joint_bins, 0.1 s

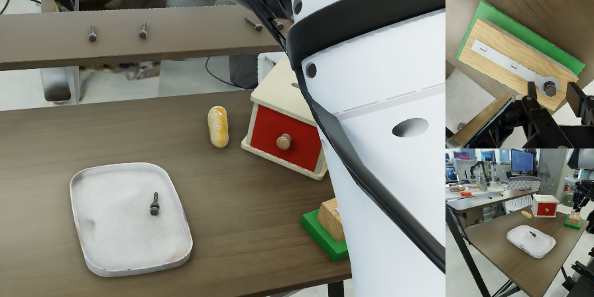R joints 23 45 -49 -112 48 135 73, 550 -243 78, 0 0 -100, 79 -61 0, 40. Camera -97 213 690, 74 -22 -63, -17 -98 15

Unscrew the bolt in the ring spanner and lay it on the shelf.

128 128 128 128 128 128 128 82
